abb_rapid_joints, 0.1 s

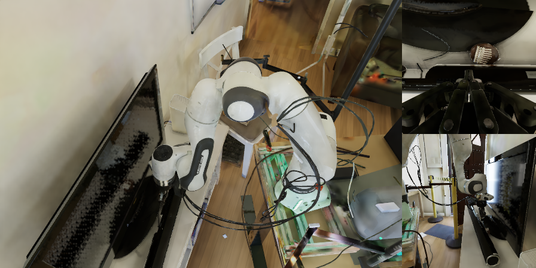R joints -20 39 8 -126 -29 169 31, 70 537 98, 1 8 -100, 96 -28 -2, 0. Camera -472 417 1223, 62 -5 -79, -8 -100 0
MoveAbsJ [-19.8,38.9,7.7,-126.4,-28.8,169.4,31.5], vmax, fine, tool0;
g_MoveTo 0.2;

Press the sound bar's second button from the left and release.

MoveAbsJ [-16.4,37.8,8.2,-125.5,-27.5,166.2,34.3], vmax, fine, tool0;
g_MoveTo 0.0;
